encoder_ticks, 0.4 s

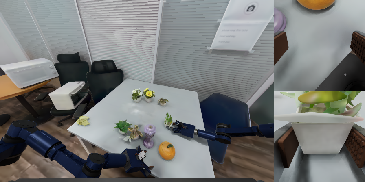R joints -50 32 -84 54 -40 17, 487 -259 24, 55 78 -31, 82 -58 -1, 45. L joints 38 75 -115 -7 53 -62, 236 -70 52, 27 -65 -71, -92 -39 0, 74. Torso joints 30. Base. Camera 14 -1 668, 83 0 -55, 0 -100 0
1481,2410,1096,2659,1592,2243,45,2482,2907,743,1970,2646,1343,74,30,0,0,2048

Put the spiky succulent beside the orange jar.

1417,2313,971,2668,1555,2164,39,2482,2907,743,1970,2646,1343,75,30,0,0,2050
